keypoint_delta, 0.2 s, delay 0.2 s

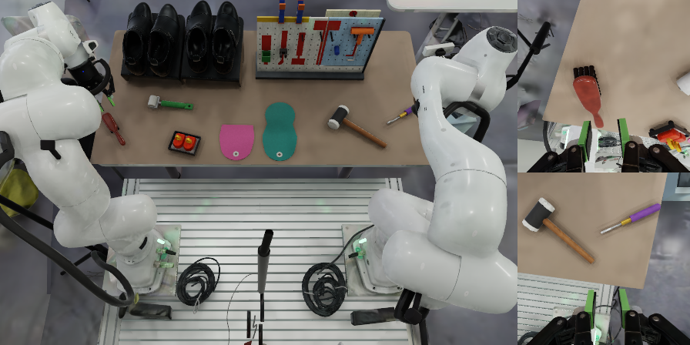R 485 922 596, -3 99 17, 98 0 17, 25. L -517 1082 702, 26 89 -37, 85 -3 53, 30. Camera 1175, 0 92 39, 100 0 0

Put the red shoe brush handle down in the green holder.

R500500500504500501496500499 L487510500498497490506494493
